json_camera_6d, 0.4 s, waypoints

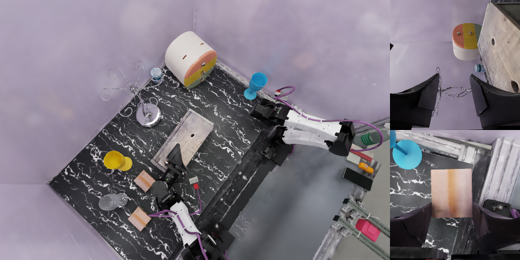R 386 -88 1040, 33 -41 85, 90 40 -15, 73. L -68 79 827, 54 -80 24, -2 28 96, 59. Camera 1056, 1 -28 -96
{"right": {"position": [0.386, -0.088, 1.040], "rotation": [0.282, -0.820, -0.498, 0.903, 0.403, -0.152], "gripper": 0.073}, "left": {"position": [-0.068, 0.079, 0.827], "rotation": [0.839, 0.526, -0.139, -0.017, 0.280, 0.960], "gripper": 0.059}}

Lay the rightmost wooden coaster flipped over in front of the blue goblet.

{"right": {"position": [0.397, -0.118, 1.078], "rotation": [0.305, -0.748, -0.589, 0.879, 0.459, -0.127], "gripper": 0.033}, "left": {"position": [-0.068, 0.079, 0.827], "rotation": [0.839, 0.526, -0.138, -0.017, 0.279, 0.960], "gripper": 0.060}}
